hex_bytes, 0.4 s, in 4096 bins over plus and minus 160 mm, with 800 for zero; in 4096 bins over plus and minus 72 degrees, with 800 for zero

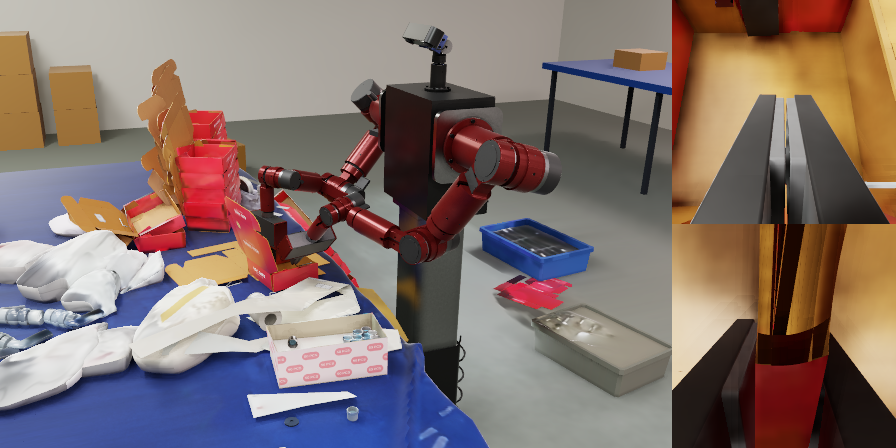R -208 850 1999, 0 100 0, 60 0 -80, 12. L -123 802 1903, -38 70 60, 84 -1 54, 1. Camera 877, 0 34 94, 100 0 0

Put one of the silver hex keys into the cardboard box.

80180C802800800800DE47967B194E7EE814822FFF
